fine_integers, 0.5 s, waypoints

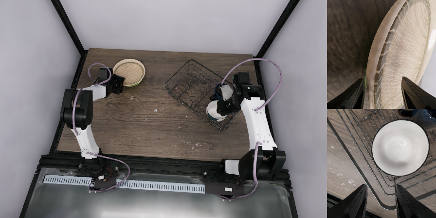R 261 -272 182, 21 18 -96, 38 -92 -8, 31. L 486 252 44, 68 -26 -68, 65 -22 73, 42. Camera -162 -30 990, 46 3 -89, 6 -100 -1
26136,-27241,18241,-29314,-5654,-3677,3131,48564,25195,4444,19611,13833,5759,4190

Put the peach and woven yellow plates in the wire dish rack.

26136,-27228,18240,-29336,-5674,-3641,3162,48715,25157,5755,19606,13761,5787,0
